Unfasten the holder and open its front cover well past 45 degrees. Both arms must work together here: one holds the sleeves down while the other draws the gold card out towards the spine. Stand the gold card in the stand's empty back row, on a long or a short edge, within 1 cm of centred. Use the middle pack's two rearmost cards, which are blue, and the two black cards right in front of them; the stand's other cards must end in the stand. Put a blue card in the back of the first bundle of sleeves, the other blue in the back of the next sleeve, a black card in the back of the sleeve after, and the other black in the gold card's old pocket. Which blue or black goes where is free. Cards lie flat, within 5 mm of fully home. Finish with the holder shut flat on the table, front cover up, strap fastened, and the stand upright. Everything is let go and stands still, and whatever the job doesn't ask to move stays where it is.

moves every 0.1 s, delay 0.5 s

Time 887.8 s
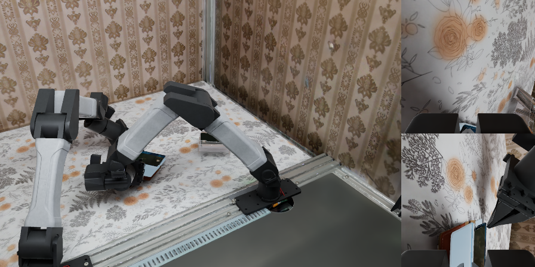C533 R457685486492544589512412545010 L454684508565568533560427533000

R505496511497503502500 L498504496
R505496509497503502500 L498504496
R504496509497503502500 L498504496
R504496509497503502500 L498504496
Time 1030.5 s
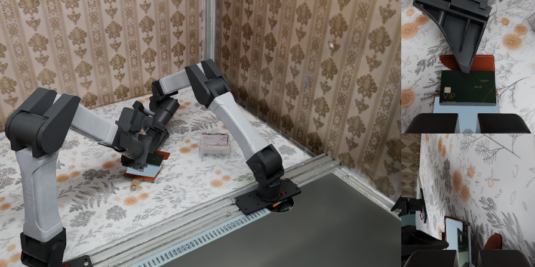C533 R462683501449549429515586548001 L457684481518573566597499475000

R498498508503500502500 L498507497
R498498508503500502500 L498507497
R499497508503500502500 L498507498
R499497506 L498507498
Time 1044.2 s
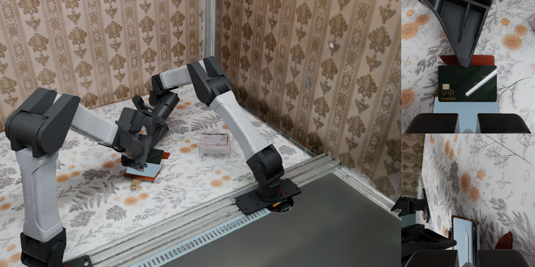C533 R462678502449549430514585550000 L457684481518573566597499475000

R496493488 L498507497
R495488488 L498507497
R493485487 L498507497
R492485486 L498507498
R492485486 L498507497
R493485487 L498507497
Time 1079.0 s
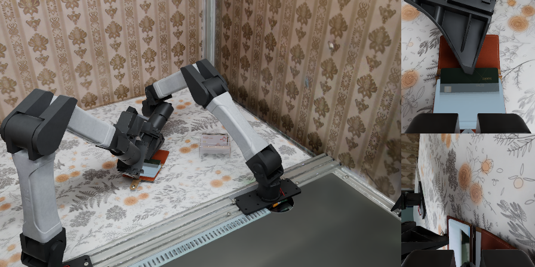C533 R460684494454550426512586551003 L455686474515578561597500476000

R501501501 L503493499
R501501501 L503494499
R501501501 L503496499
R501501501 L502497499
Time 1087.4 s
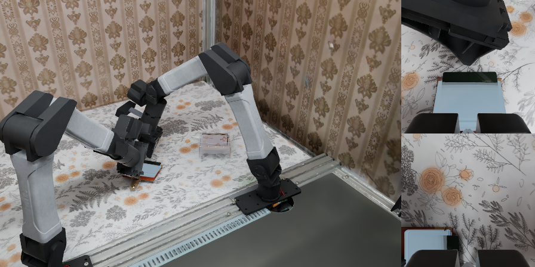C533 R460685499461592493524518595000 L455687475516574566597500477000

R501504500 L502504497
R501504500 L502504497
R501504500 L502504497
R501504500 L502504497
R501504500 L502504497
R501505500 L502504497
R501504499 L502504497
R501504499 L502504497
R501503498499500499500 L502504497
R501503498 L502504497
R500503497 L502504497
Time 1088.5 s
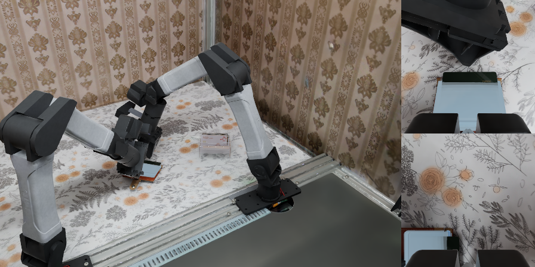C533 R460686499461592493524518595000 L455687475516574566597500477000

R500503497 L502504496
R500503497 L502504497
R500503497 L502504497
R501503497 L502504497
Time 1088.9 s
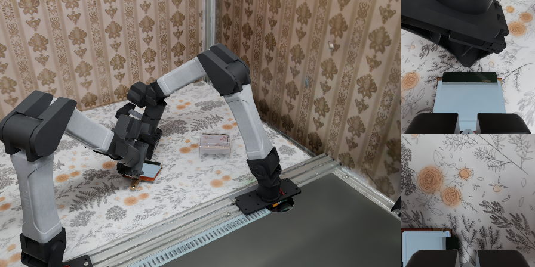C533 R460687499461592492524518595000 L455687475516574566597500477000

R501503498 L502504497
R500502498 L502504497
R501502498 L502504497
R500502498 L502504497
R500502498 L502504496
R500502498 L502504497
R500502498 L502504497
R500502498 L502504497
R500502498 L502504496
R500500498 L502504496
R500499498 L502504497
R500497498 L502504497
R499496498 L502504496
R499496497 L502504497
R499496496 L502504496
R498496495 L502504497
R498496494 L502504497
R498496492 L502504497
R498496491 L502504496
R497496490 L502504497
R497496489 L502504496
R497496488 L502504496
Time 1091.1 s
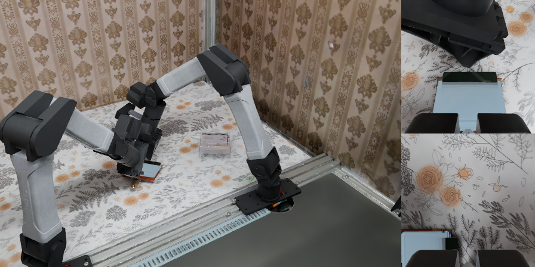C533 R460687499462592493525517595000 L455687475516574566597500477000

R497496487498499502500 L502504497
R496496486497499502500 L502504497
R496496484497499502500 L502504496
R496496484496498503500 L502504497
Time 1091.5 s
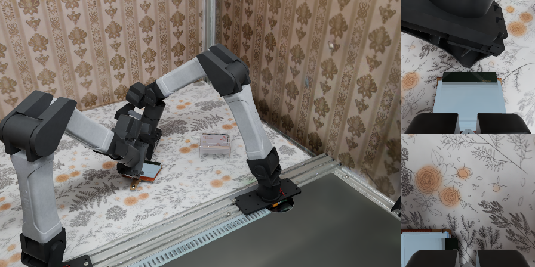C533 R460687499462592494526516595000 L455687475516574566597500477000

R497496484496498503500 L502504496
R497496484495498503500 L502504496
R497496484495498503500 L502504497
R497496484495498503500 L502504497
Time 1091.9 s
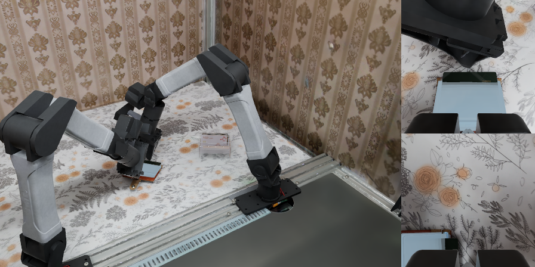C533 R460687499463593496526514595000 L455687475516574566597500477000

R497496484495498503500 L502504497
R497496484495498503500 L502504496
R497496484495498503500 L502504496
R496496484495498503500 L502504497
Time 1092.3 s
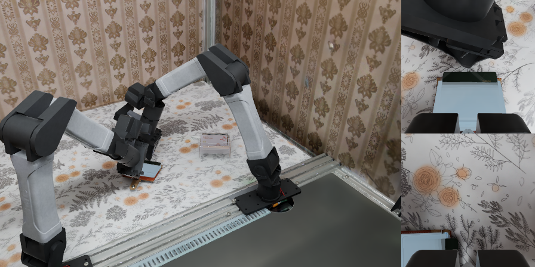C533 R460687499463593497527513595000 L455687475516574566597500477000

R497496484495498503500 L502504497
R497496485495498503500 L502504497
R497496484495497503500 L502504497
R497496484495497503500 L502504497
R498496488495497503500 L502504496
R498496492495497503500 L502504496
R499496493495497503500 L502504496
R499496496495497503500 L502504497
R500496498495497503500 L502504497
R500496501495498503500 L502504496
R500497501495498503500 L502504496
R500495501496498502500 L502504497
R500494500496498502500 L502504496
R500494500497499502500 L502504497
R499494500497499502500 L502504496
R499494500497499502500 L502504496
R500494501497499502500 L502504496
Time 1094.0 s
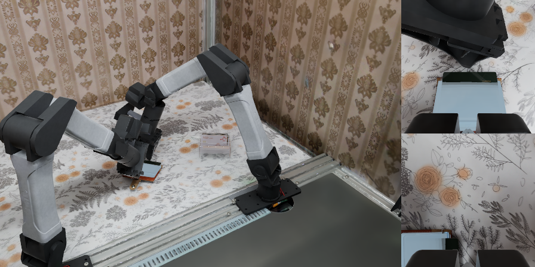C533 R460687499462593496526515596000 L455687475516574566597500477000

R500494501497499502500 L502504497
R499494501498499502500 L502504497
R498494503 L502504496
R498495505 L502504497
R497495506 L502504496
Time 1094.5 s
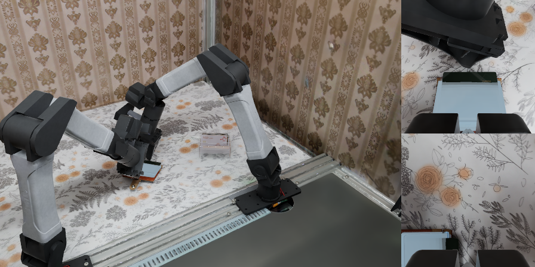C533 R460687498463593495525515596000 L455687475516574566597500477000

R497495506 L502504496
R497495506 L502504496
R498496505 L502504497
R499497504 L502504496
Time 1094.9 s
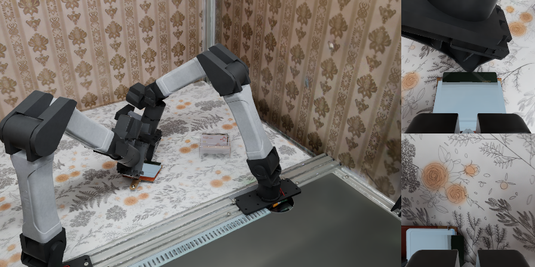C533 R460687497463592491524519595000 L455687475516574566597500477000

R500497503 L502504497
R500497503 L502504496
R500497503 L502504496
R500498503 L502504497
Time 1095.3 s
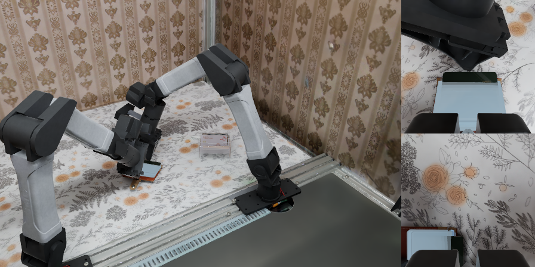C533 R460686497462592491523520595000 L455687475516574566597500477000

R499498502 L502504496
R499498502 L502504496
R499498501 L502504496
R499498501 L502504496
R499498500 L502504496
R499498500 L502504497
R499498500 L502504496
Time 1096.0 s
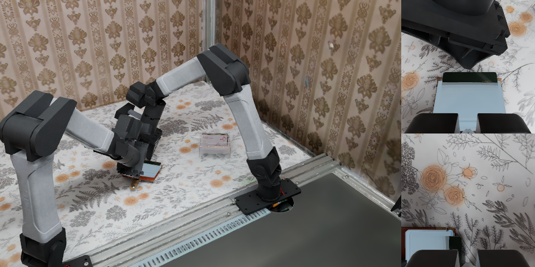C533 R460686498462592491524519595000 L455687475516574566597500477000

R499498500 L502504496
R499498500 L502504497
R499498500 L502504496
R499498500 L502504496
R499498499 L502504496
R499498497 L502504496
R498498496 L502504496
R499499495 L502504496
R499499493 L502504496
R499499493 L502504496
R500499492 L502504496
R500500491 L502504496
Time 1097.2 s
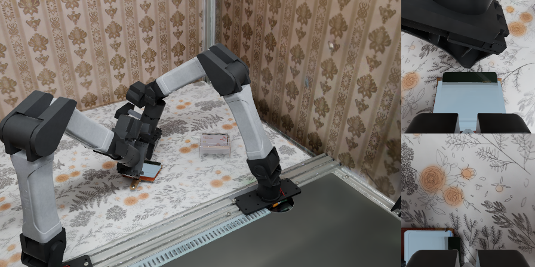C533 R460686498462592492524518595000 L455687475516574566597500477000

R500500489 L502504496
R500500488 L502504496
R501501487 L502504496
R502502487 L502504496
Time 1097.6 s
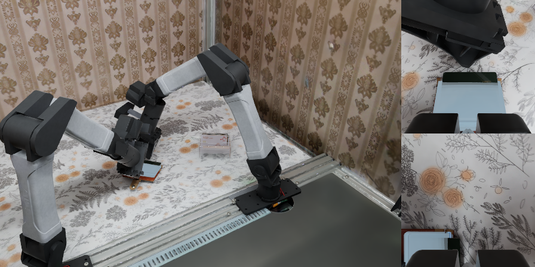C533 R459686499461592493524518595000 L455687475516574566597500477000

R503503488 L502504496
R504504489 L502504496
R505505490 L502504496
R506505490 L502504496
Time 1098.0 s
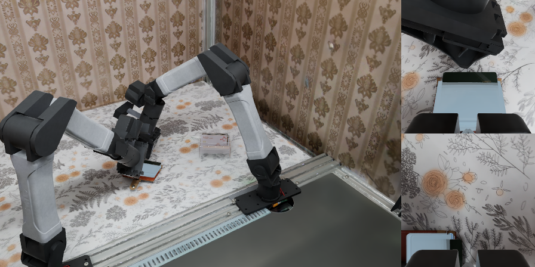C533 R459685498460592493524518596000 L455687475516574566597500477000

R505505490 L502504496
R505504491 L502504496
R504503494 L502504496
R503502496 L502504496
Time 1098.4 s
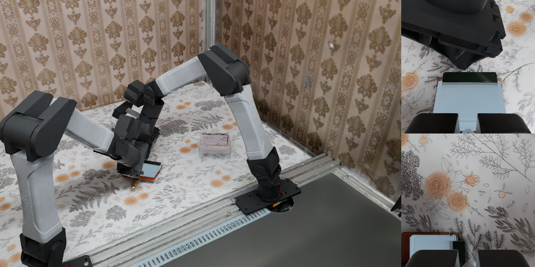C533 R458685498460591494524517596000 L455687475516574566597500477000

R502502498 L502504496
R501501498 L502504496
L501504496
L502504496
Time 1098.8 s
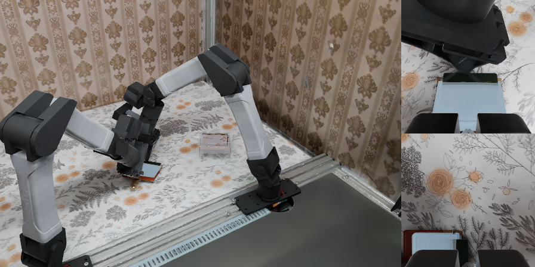C533 R458686496461592493524518595000 L455687475516574566597500477000

L502504496
R501499499 L502504496
R500497499 L502504496
R500495499 L502504496
R500493500 L502504496
R499491501 L502504496
R498489502 L502504496
R496488502498501505538 L502504496
R495487502495502509538 L501504496
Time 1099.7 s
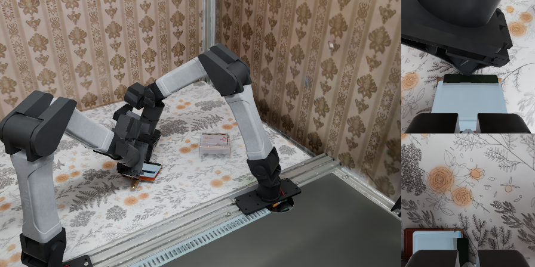C533 R459686495461592493524518595000 L455687475516574566597500477000

R495488500492502512525 L502504496
R497490498490502512500 L502504496
R500495501492502508500 L502504496
R500499501494501505500 L502504496
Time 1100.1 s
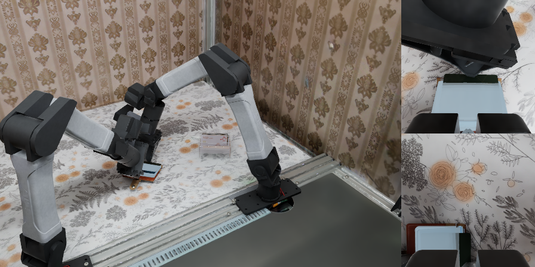C533 R460685494463593492524518595006 L455687475516574566597500477000

R498501502497501503500 L502504497
R498502503498501503500 L502504496
R499503504498501502500 L502504496
R500504503 L502504496
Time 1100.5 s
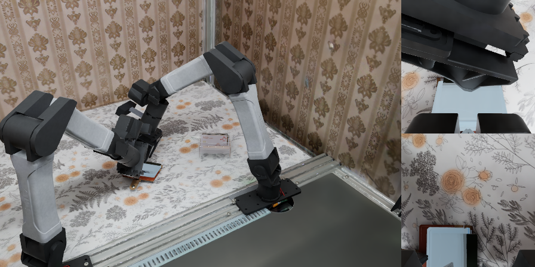C533 R459683493454588487523526594038 L455687475516574566597500477000

R499504504 L502504496
R499505504 L502504496
R499505504 L502504496
R500506504 L501504496
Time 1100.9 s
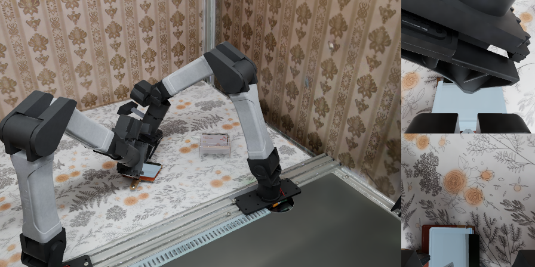C533 R459683492452587485523529593038 L455687475516574566597500477000

R500505504 L502504497
R500505504 L502504496
R500505504 L502504496
R500505504 L502504496
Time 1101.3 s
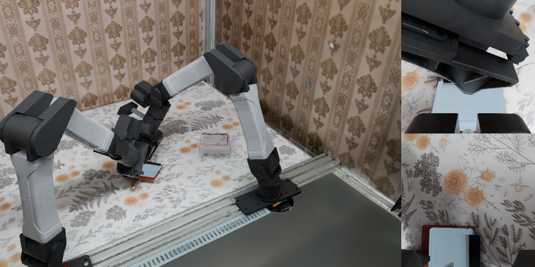C533 R459684492452586485522529593038 L455687475516574566597500477000

R501505504 L501504496
R501506503 L502504496
R501506502 L502504496
R501505500 L502504496
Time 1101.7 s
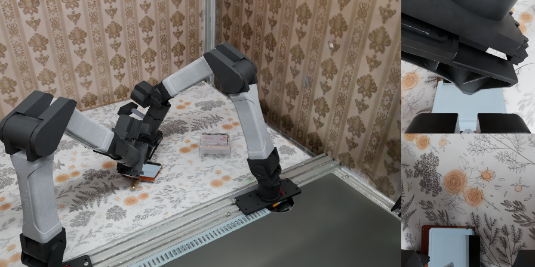C533 R459684492451586485522529593038 L455687475516574566597500477000

R501503500 L502504496
L502504496
L502504496
L502504496
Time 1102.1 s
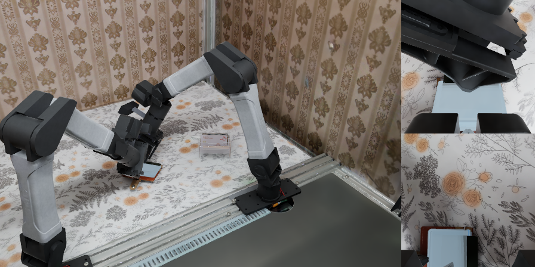C533 R458684493450585484523530593038 L455687475516574566597500477000

L502504496
R499500499 L501504496
R499501498 L502504496
R499500497 L501504496
R499500496 L501504496
R498500495 L502504496
R498500493 L502504496
R498500492 L502504496
R499500492 L502504496
R499500492 L502504496
R498500491 L502504496
R498499491 L502504496
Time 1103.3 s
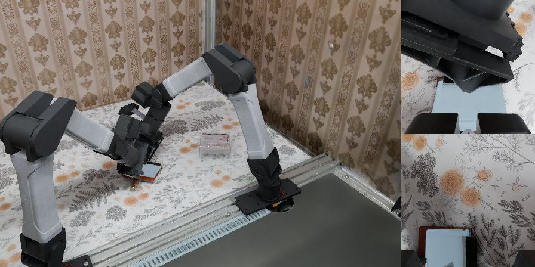C533 R459685493451586484523531592038 L455687475516574566597500477000

R499499492 L502504496
R499499492 L502504496
R499499492 L502504496
R499499492 L502504496
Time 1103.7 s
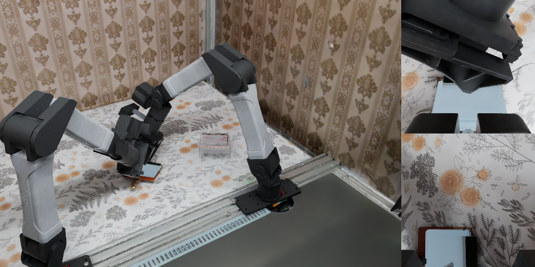C533 R459685492451586484524531592038 L455687475516574566597500477000

R500499492 L502504496
R500499493 L502504496
R500498493 L502504496
R500498495 L502504496
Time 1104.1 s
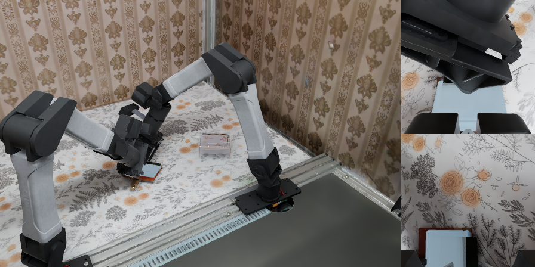C533 R458685492451586484524531592038 L455687475516574566597500477000

R500498497 L502504496
R501498498 L502504496
R501498498 L502504496
R501499499 L502504496
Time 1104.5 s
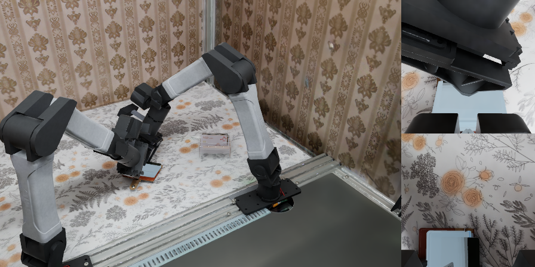C533 R458685492451586486524529592038 L455687475516574566597500477000

L502504496
L502504496
L502504496
R500498499 L502504496
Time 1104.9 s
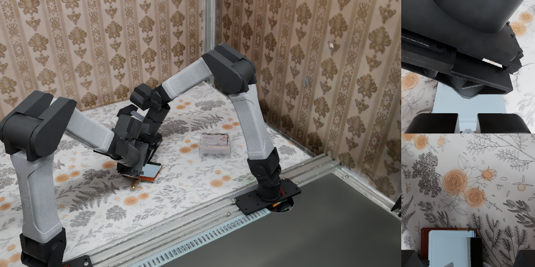C533 R458685491451586485524530592038 L455687475516574566597500477000

R500498499 L502504496
R499497498 L502504496
R499497498 L501504496
R498497498 L501504496
R498497499 L502504496
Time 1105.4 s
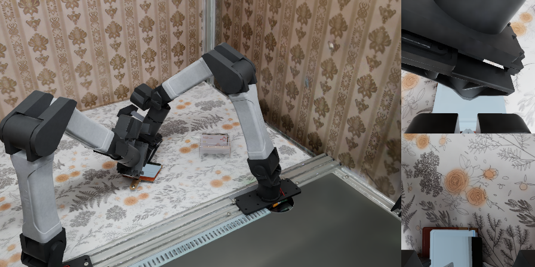C533 R458685490451586484524530592038 L455687475516574566597500477000

R498497499 L502504496
R498497499 L502504496
R497497501 L502504496
R497497502 L502504496
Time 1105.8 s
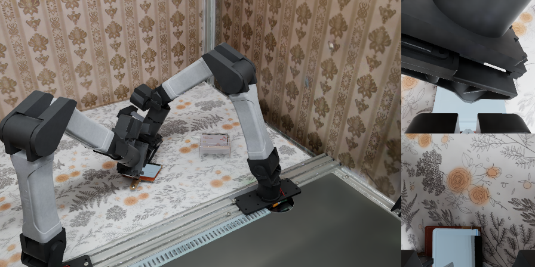C533 R458685489451586483523531592038 L455687475516574566597500477000

R497497502 L502504496
R497497503 L502504496
R498497503 L502504496
R498497504 L502504496
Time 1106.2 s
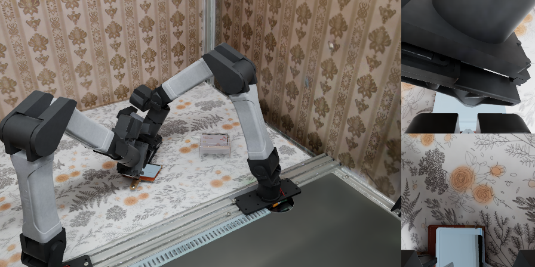C533 R458685488452586483523532592038 L455687475516574566597500477000

R498497504 L501504496
R498497504 L501504496
R498497504 L502504496
R498497503 L502504496
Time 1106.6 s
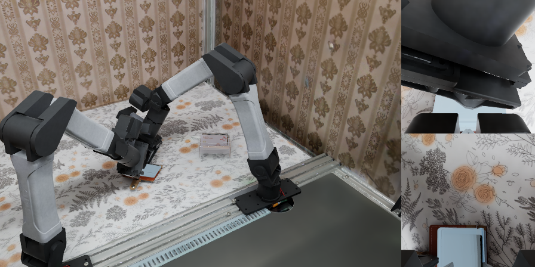C533 R458685487452586483524532592038 L455687475516574566597500477000

R498497503 L502504496
R498498503 L502504496
R498498503 L502504496
R498499503 L501504496
R498499503 L501504496
R499499503 L502504496
R499499502 L502504496
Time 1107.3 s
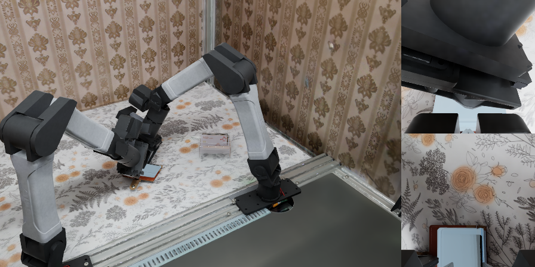C533 R458685487452586483524531592038 L455687475516574566597500477000

R499499502 L502504496
R499499502 L502504496
R499499502 L501504496
R499499502 L502504496
R499499502 L502504496
L501504496
L502504496
L502504496
L502504496
L502504496
L501504496
L502504496
L502504496
L502504496
R500500501 L502504496
R501499502 L502504496
R501499503 L502504496
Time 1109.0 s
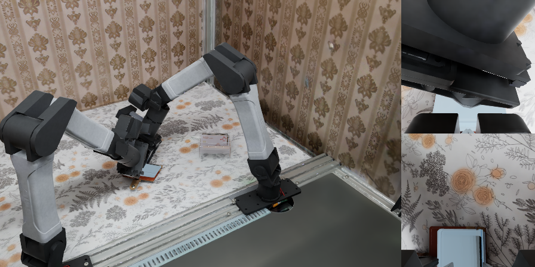C533 R458684488451586484524531592038 L455687475516574566597500477000

R502500502 L501504496
R503496504 L502504496
R504493505501500499500 L502504496
R504490508 L501504496
R505489512 L502504496
R507489519503501499512 L502504496
R509490524504501499512 L502504496
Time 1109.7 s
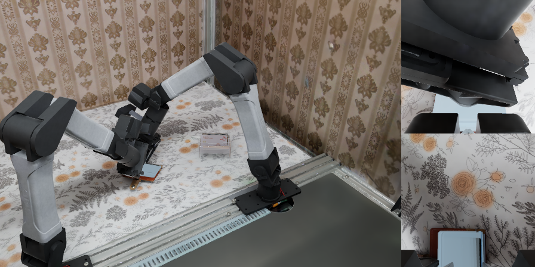C533 R457684488451586484523530592038 L455687475516574566597500477000

R510493526505500499506 L502504496
R510495527505500499500 L502504496
R509498520504499498500 L502504496
R509502517502499498500 L502504496
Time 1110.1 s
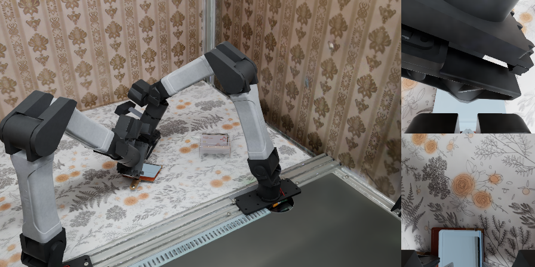C533 R457681490451586485523530593041 L455687475516574566597500477000

R509506514 L501504496
R508508512 L501504496
R508512510499500497500 L502504496
R508514507499500496500 L502504496
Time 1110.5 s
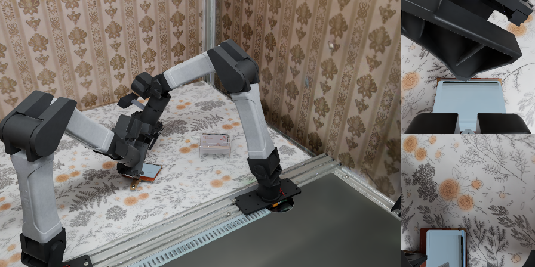C533 R458678497451586489524525594050 L455687475516574566597500477000

R508517507498500496500 L502504496
R508518508498500496500 L501504496
R508520509498500496500 L502504496
R508521509498500496500 L502504496
